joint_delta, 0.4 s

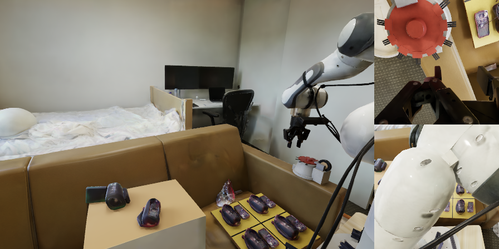R joints -63 43 18 -91 -15 130 -13, 461 -516 392, 0 3 -100, 44 90 3, 48. Camera 1 467 776, 81 -52 -28, -54 -84 0

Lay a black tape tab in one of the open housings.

R495548493601505431468499
